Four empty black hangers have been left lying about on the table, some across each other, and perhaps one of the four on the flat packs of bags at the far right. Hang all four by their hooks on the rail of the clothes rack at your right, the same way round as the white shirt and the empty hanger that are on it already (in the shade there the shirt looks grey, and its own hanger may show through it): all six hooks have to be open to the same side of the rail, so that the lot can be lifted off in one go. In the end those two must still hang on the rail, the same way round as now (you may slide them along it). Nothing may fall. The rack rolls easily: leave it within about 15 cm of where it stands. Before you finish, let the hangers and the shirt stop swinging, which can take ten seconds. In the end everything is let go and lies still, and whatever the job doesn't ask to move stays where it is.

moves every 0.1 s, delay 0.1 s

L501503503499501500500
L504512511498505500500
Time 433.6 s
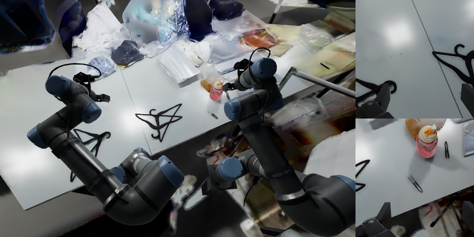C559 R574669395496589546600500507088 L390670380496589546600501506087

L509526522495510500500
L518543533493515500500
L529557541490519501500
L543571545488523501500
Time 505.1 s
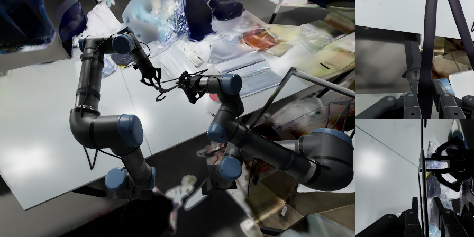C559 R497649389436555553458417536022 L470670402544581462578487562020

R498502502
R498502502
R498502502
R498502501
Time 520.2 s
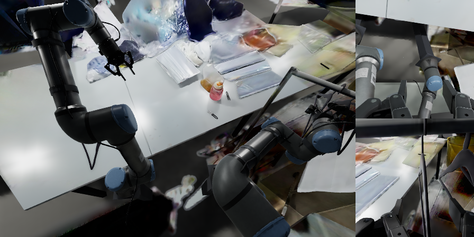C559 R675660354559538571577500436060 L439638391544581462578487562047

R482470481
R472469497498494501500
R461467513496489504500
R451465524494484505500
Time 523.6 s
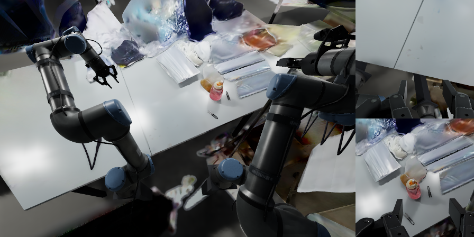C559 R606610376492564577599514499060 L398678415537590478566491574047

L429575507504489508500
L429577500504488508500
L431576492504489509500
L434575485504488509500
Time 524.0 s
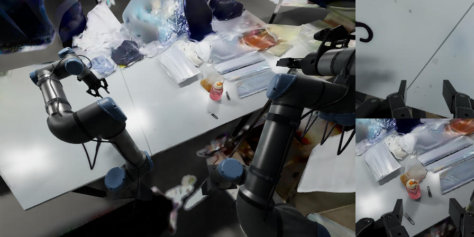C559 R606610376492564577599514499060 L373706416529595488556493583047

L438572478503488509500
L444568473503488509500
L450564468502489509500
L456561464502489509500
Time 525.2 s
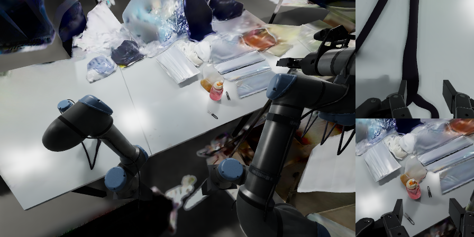C559 R606610376492564577599514499060 L333763383502600500524500597047

L497509489
L499504495
L500501498
hold
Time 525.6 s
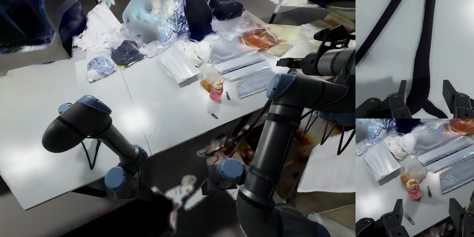C559 R606610376492564577599514499060 L332765379500600500521500598047

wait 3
L499505499
L498511499
L498515499
L499515499
L500512499
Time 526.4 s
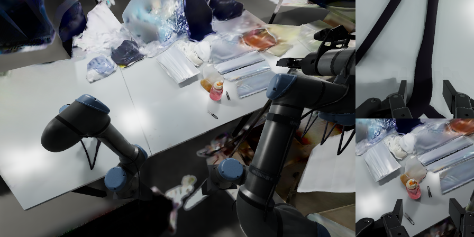C559 R606610376492564577599514499060 L331769379500600500521500598047

L500510500
L500507500
L500506500
L500504500
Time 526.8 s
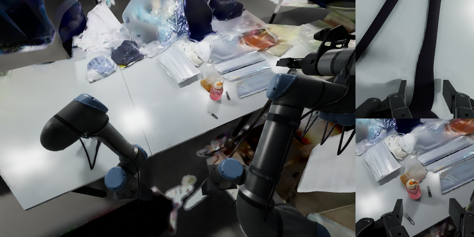C559 R606610376492564577599514499060 L331772379500600500521500598047

L500504500
L500502500500500500460
L500501500500500500460
L500500500500500500460
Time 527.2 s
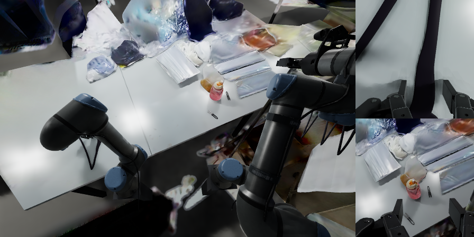C559 R606610376492564577599514499060 L331773379500600500521500598040

L500500500500500500466
L500500500500500500471
L500500500500500500471
L500500500500500500471
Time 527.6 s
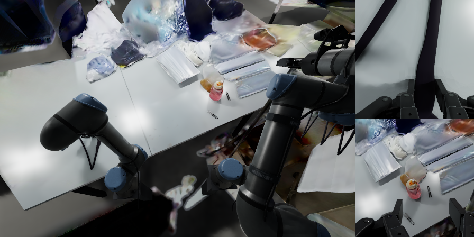C559 R606610376492564577599514499060 L331773379500600500521500598029

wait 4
L500492500
L500484500
L505469501500498499490
L511460502500496498490
L528455504500493496490
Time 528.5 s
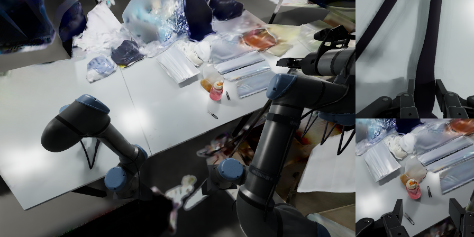C559 R606610376492564577599514499060 L333767378501600499520501598029

L541456505500492495490
L551459505499491494490
L552460505499491494490
L553462505499490494490
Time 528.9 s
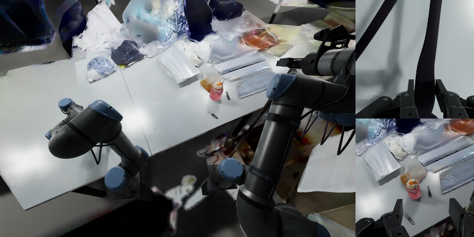C559 R606610376492564577599514499060 L347751380508600499510500600029

L553462505499490494490
L553462505499490494490
L553461506499491494490
L553461506499491494490
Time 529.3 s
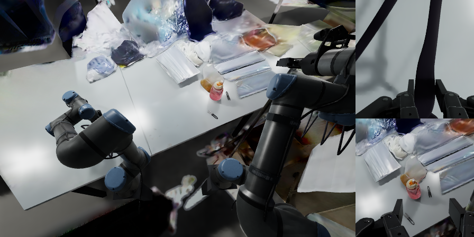C559 R606610376492564577599514499060 L367738382516599499497502600029

L553461505499491494490
L553462505499491494490
L553462505499491494490
L553462505499491494490
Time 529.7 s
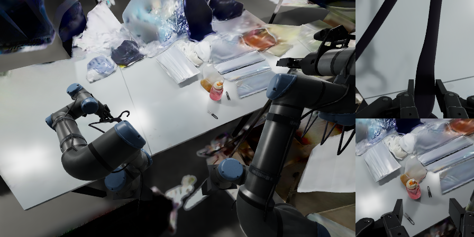C559 R606610376492564577599514499060 L386725384524597500486504599029

L553462505499490494490
L554462505499490494490
L554462505499490494490
L554462504500491494490
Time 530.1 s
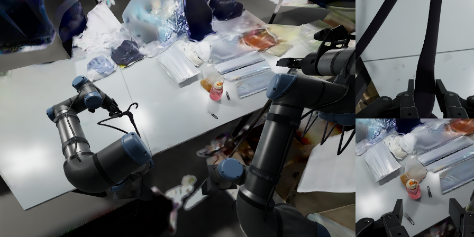C559 R606610376492564577599514499060 L406711386532595502474507596029

L553462505500491494490
L554461505499491494490
L554461505499490494490
L554462504499490494490
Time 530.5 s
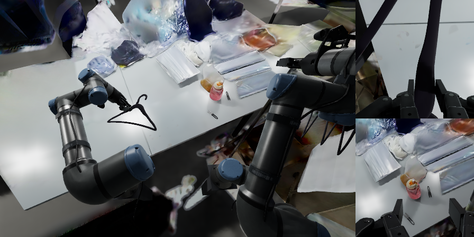C559 R606610376492564577599514499060 L425698389539592505464511593029

L554462504499491493490
L554462504499491493490
L554461504499491493490
L554462504499490494490
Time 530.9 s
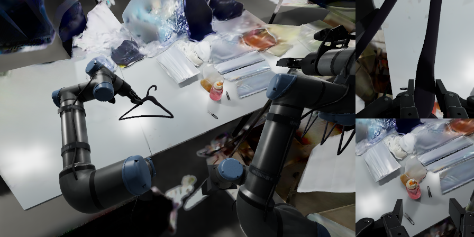C559 R606610376492564577599514499060 L444684391546588509454515587029

L554461504499491494490
L554462504499491494490
L554462505499491494490
L543470504499492495490
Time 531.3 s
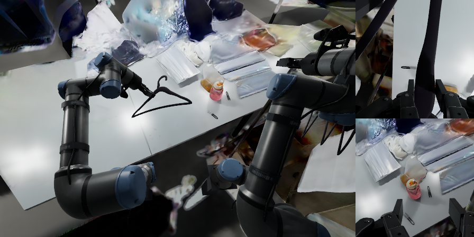C559 R606610376492564577599514499060 L464670392551585513445520581029

L532477503499494496490
L515489501500497498490
L507494501
hold
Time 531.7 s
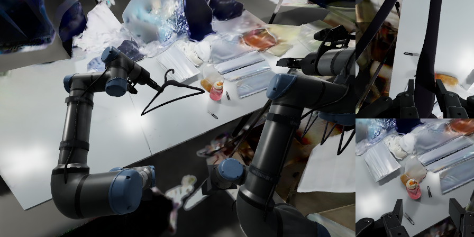C559 R606610376492564577599514499060 L474663394554583516441523577029

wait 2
R493504506499498502500
R474514523496492507500
R444529544490483515500
R413543558484475522500
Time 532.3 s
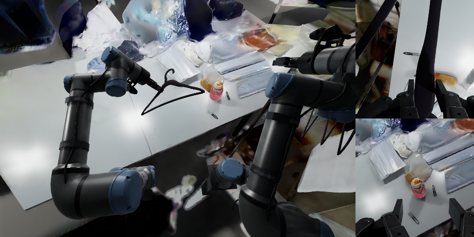C559 R601612381484565574598519504060 L474663394554583516441523577029

R385551557478470527500
R363554546473467528500
R407534524481478518500
R403533512478479516500
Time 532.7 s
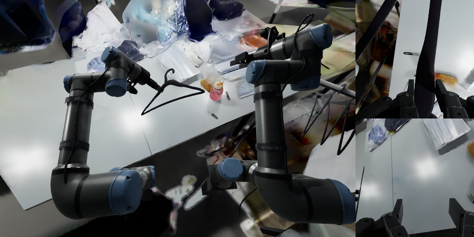C559 R560629398442570541581552527060 L474663394554583517441523577029

R393533500474479516500
R359542491465472519500
R381533479468477514500
R409525477474482509500
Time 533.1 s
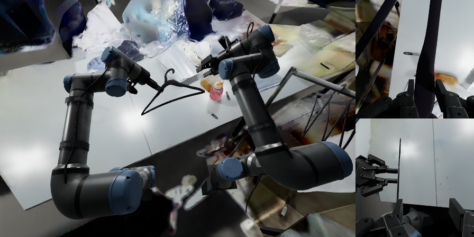C559 R520642396423563498561575525060 L474663394554583517441523577029

R443516483483489505500
R475508492492495502500
R494503498
hold
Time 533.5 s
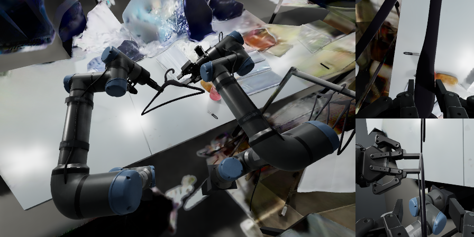C559 R500647391421556475553583517060 L474663394554583517441523577029

hold
hold
R497501499500500500461
R496503498500500500461
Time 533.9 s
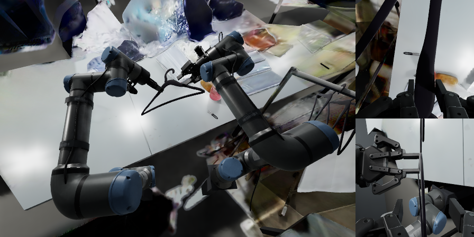C559 R500647391421556475553583516059 L474663394554583517441523577029

R494504498500500500464
R495503498500500500479
R495502498500500500495
R496502498
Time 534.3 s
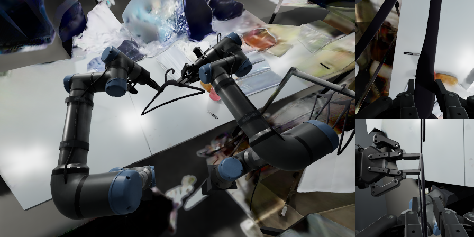C559 R498648390421556475553583516022 L474663394554583517441523577029

R497503498
R497502499
R498502499
R497501499
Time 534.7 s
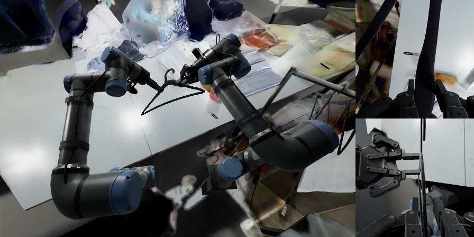C559 R497649390421556475553583516022 L474663394554583517441523577029

R498502499
R497502499
R498502499
R498502498
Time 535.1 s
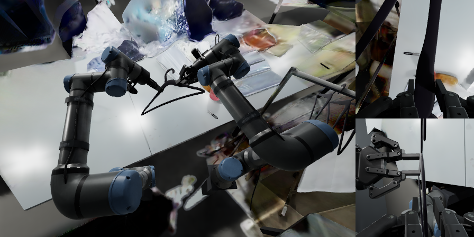C559 R496650389421556475553583516022 L474663394554583517441523577028

R498501498
R498501498
R497501499
R498502499
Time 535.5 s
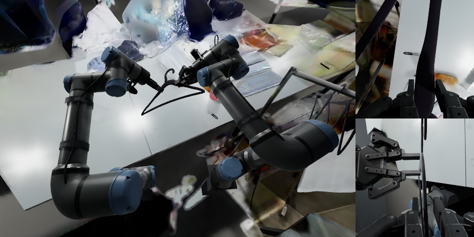C559 R496650389421556475553583516022 L474663394554583517441523577028

R498501499500500500479
R498501499500500500479
R499500499501500500481
R500501499501500500495
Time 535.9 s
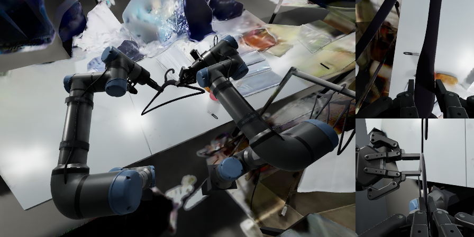C559 R495651389421556475553583516006 L474663394554583517441523577028

R500500499500500500495
R500500499500500500495
hold
hold
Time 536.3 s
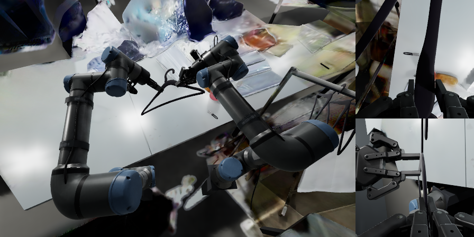C559 R495651389421556475553583516006 L474663394554583517441523577028

hold
L500500500500500500519
L500500500500500500519
L500500500500500500519
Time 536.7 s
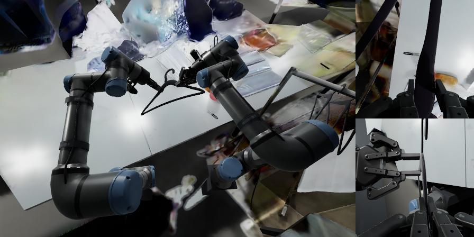C559 R495651389421556475553583517006 L474663394554583517441523577030

L500500500500500500515
hold
hold
hold
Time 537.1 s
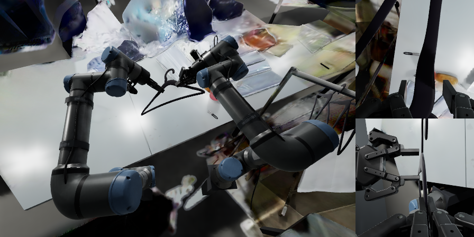C559 R495651389421556475553583517006 L474663394554583517441523577047

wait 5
L497494499
L495487498
L489473497
L485464496
L478460494
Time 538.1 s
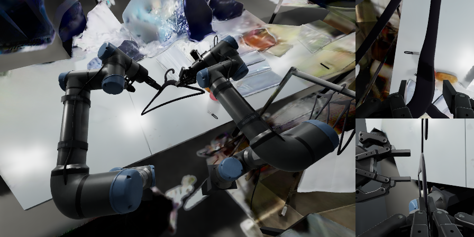C559 R495651389421556475553583517006 L472657393554583517441523577047

L474464492
L472467490
L472466489
L472466489
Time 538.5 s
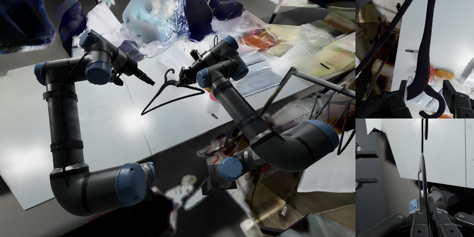C559 R495651389421556475553583517005 L463643389554583516441523577047

L471465490
L471466490
L471466490
L476473492
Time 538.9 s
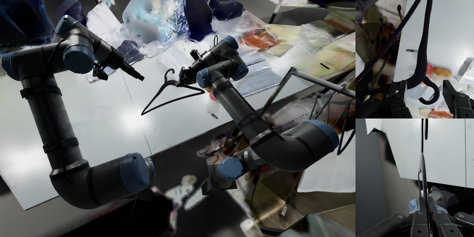C559 R495651389421556475553583517005 L453630385554583517441523577047

L482480494
L491491498
L496497499
hold
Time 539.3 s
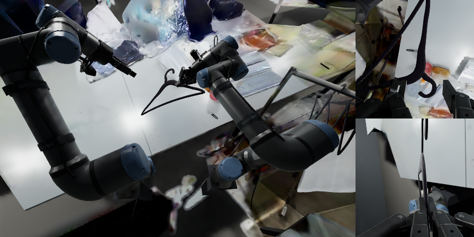C559 R495651389421556475553583517005 L447624383554583517441523577047

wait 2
R506503503500501499495
R525511510500506496495
R554523518501514490495
R584534523501521485495
R608542520500527481495
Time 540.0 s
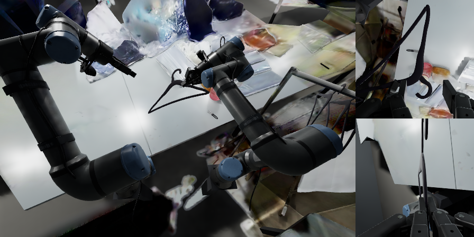C559 R507656393423562484561579511005 L447624383554583517441523577047

R628548511499530479495
R642551495497533476495
R650551477495535475495
R596532479496523484495
